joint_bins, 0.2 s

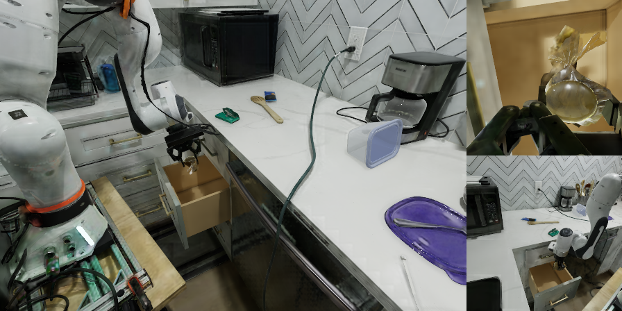R joints 8 23 3 -143 -55 169 -4, 441 122 -177, 14 -12 -98, -92 35 -18, 56. Camera 37 -609 404, 55 62 -56, 74 -67 -1

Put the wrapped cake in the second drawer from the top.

140 146 114 139 114 137 143 160
